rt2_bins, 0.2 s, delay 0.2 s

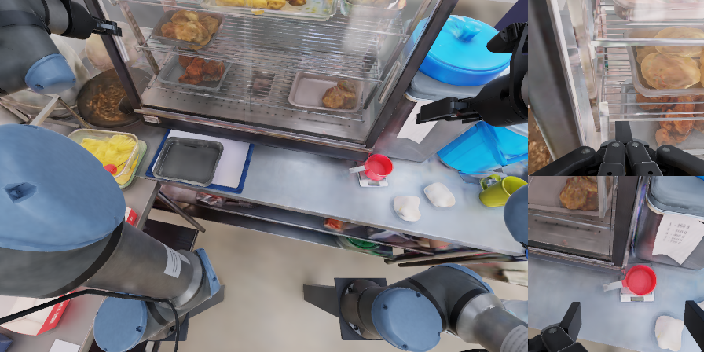R 375 -364 416, 47 -1 -88, 0 -100 1, 87. L 712 418 391, 75 -17 -64, -21 -98 1, 0. Camera 75 2 767, 43 0 -90, 0 -100 0

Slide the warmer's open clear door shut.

0 128 128 128 128 128 128 0 128 127 129 128 128 128 255
